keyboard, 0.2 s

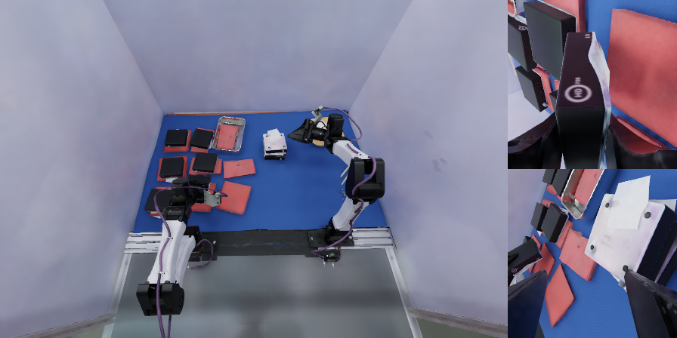R 185 773 596, -84 27 47, 47 79 39, 71. L -262 843 368, 23 67 71, -3 73 -68, 32. Camera 955, 0 88 47, 100 0 0

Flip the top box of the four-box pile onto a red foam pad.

R> d1 f7 w5 k2 e2 L> f6 x16
